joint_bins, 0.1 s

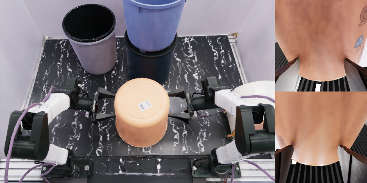R joints 5 86 41 -39 -75 89, 214 -113 180, -5 97 -26, -98 -9 -15, 78. L joints -6 82 39 -34 72 -96, 211 116 175, -2 -96 -29, 99 -7 15, 78. Camera -182 14 958, 51 0 -86, 1 -100 0

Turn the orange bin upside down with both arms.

128 131 129 128 128 130 223 129 132 130 125 128 131 224
